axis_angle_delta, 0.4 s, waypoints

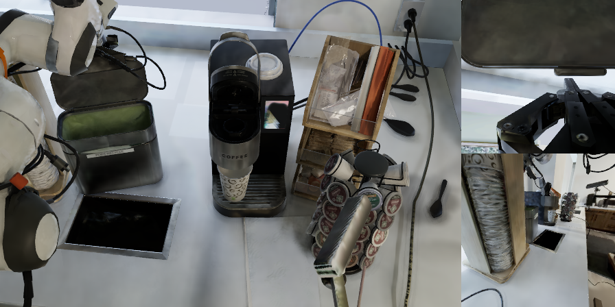R 859 44 323, 55 18 -81, -32 95 0, 0. Camera -86 -388 1039, 66 6 -75, 9 -100 0

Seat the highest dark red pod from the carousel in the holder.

position: -6.5 -1.7 0.0; rotation: 0.38 -0.52 -0.76 0.8; gripper: 0.0
